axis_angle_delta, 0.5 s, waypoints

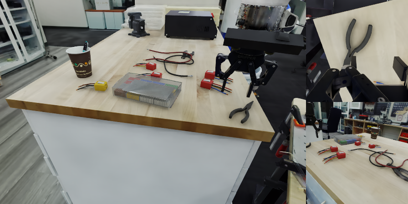R 335 141 63, 1 0 -100, 98 18 1, 62. Camera 279 625 312, 48 -68 -56, -82 -58 0

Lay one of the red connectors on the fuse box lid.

position: 5.8 -4.6 0.7; rotation: 0.00 0.01 1.00 47.4; gripper: 6.2
